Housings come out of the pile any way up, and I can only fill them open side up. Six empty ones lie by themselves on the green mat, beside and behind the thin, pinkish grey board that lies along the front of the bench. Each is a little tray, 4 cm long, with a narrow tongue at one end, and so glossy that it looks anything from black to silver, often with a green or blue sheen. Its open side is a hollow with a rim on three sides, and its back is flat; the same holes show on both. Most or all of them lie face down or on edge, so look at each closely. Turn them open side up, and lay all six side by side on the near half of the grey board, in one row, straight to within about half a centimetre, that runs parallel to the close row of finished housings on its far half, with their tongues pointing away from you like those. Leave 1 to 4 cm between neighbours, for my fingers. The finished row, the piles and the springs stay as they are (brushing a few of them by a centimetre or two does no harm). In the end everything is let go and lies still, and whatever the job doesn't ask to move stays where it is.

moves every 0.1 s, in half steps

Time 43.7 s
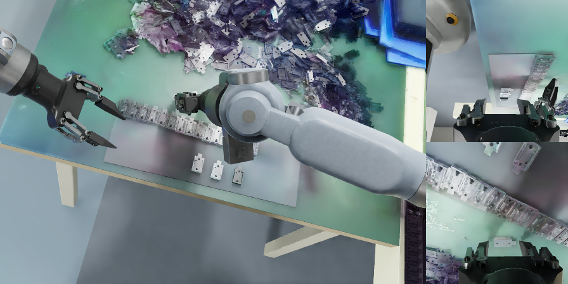C564 R544714362486587548404500471053e637632291 L512692328580557483520500598054e436604263

hold
R500500500500500500460
R500500500500500500460
R500500500500500500460
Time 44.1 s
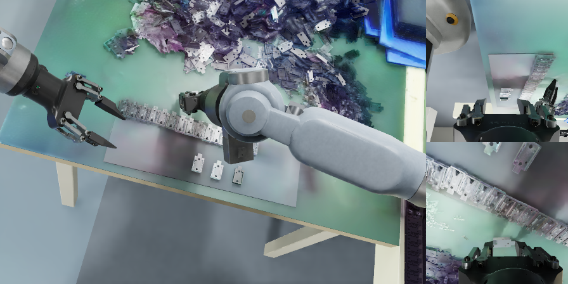C564 R544714362486587548404500471036e637632291 L512692328580557483520500598054e436604263

R500500500500500500465
R500500500500500500465
R500500500500500500465
R502494498498502502490
R502488498
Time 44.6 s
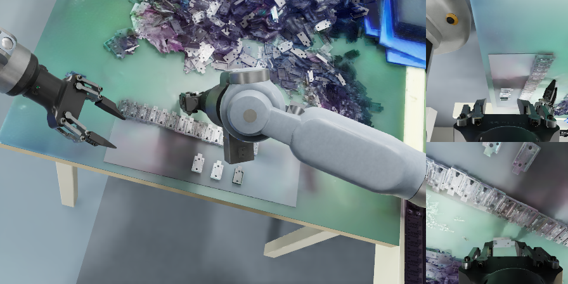C564 R545714361486587547404500472036e639632290 L512692328580557483520500598054e436604263

R518470476486516525490
R531456456472530548490
R554458448460542558490
R551464436452546561490
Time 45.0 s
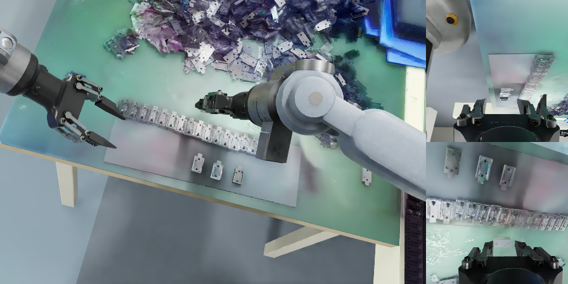C564 R552707352466588531407464500036e654631281 L512692328580557483520500598054e436604263

R555474435445546557490
R557480435440546553490
R558486439435544546490
R565496442432542541490
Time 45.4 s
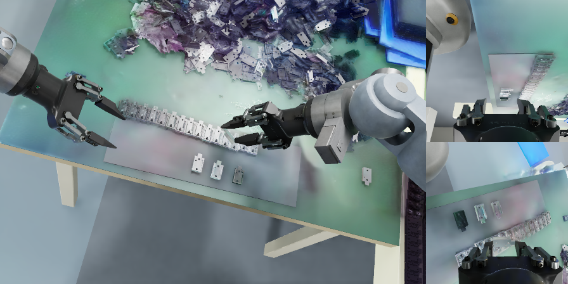C564 R562703337439579507433444549036e669630267 L512692328580557483520500598054e436604263

R563502446429540533490
R567510443424536528490
R565516442419532525490e501518473
R569526443416530521490e491526481
